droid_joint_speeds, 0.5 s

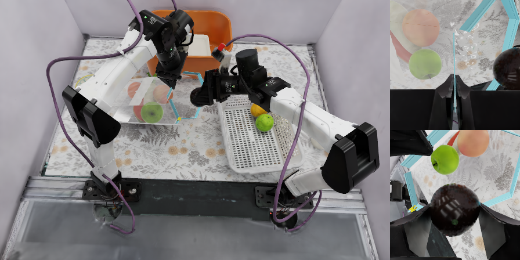R joints 34 83 64 -13 -33 20, 270 6 221, 28 85 -45, 66 -51 -55, 62. L joints -36 107 121 -86 -4 -18, 298 95 243, 29 -13 -95, -30 -95 4, 1. Camera -180 20 853, 46 0 -89, 4 -100 2

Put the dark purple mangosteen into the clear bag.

[0.16, 0.32, 0.03, 0.32, 0.16, 0.09, 0.77, 0.00, 0.00, 0.00, 0.00, 0.00, 0.00, 1.00]
